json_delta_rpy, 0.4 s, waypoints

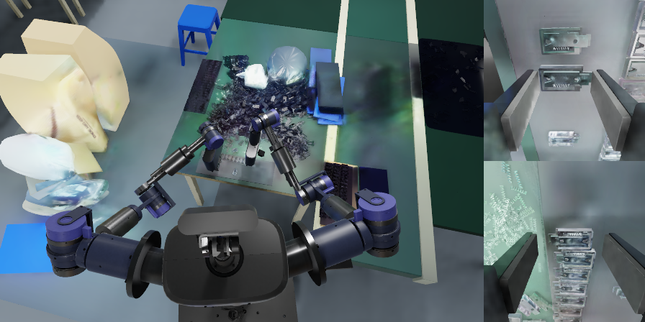R 506 -112 31, 3 6 -100, -96 29 -1, 49. L 485 55 32, -3 -6 -100, 95 -30 -1, 38. Camera -179 -49 1296, 47 -1 -88, -6 -100 -2

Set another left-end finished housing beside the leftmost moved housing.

{"right": {"position": {"x": 0.0, "y": 2.0, "z": -13.2}, "rotation": {"roll": 0.4, "pitch": 0.5, "yaw": 0.5}, "grip": 0.53}, "left": {"position": {"x": 0.0, "y": 1.8, "z": -13.0}, "rotation": {"roll": 0.4, "pitch": 0.0, "yaw": 1.0}, "grip": 0.41}}
